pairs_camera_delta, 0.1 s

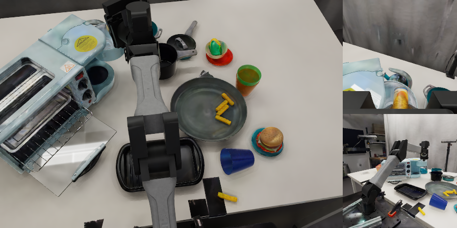R -170 -247 874, -59 -54 60, 79 -51 32, 24. Camera 830, 1 -52 -86

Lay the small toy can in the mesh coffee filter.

position x=+0 y=+1 z=+8 rotation rx=-0.5 ry=+0.6 rz=+0.9 grip=-6
